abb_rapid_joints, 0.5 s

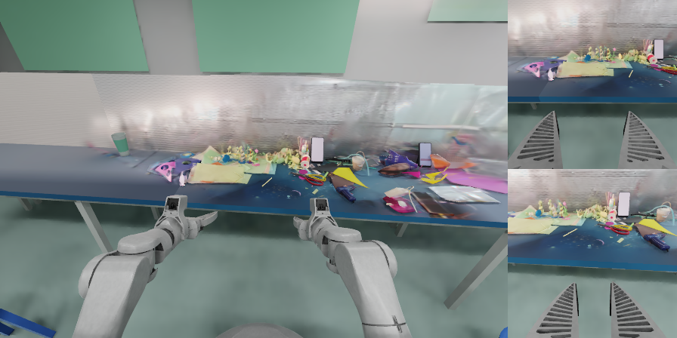R joints -81 6 -9 -129 -4 -63 -7, 447 -163 89, 83 0 -56, 0 -100 0, 56. L joints 87 4 -3 -135 -1 57 -7, 438 225 129, 88 -8 -47, -9 -100 0, 119. Base. Camera -117 25 636, 87 0 -50, 0 -100 0
T_ROB_R: MoveAbsJ [-80.7,5.8,-8.8,-128.7,-3.7,-62.7,-7.2], vmax, fine, tool0;
T_ROB_R: g_MoveTo 55.8;
T_ROB_L: MoveAbsJ [86.5,3.9,-2.6,-135.4,-1.4,56.6,-6.6], vmax, fine, tool0;
T_ROB_L: g_MoveTo 118.6;
Set_base [0.0,0.0,0.0];

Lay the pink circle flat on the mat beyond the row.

T_ROB_R: g_MoveTo 56.2;
Set_base [23.9,-5.8,0.0];
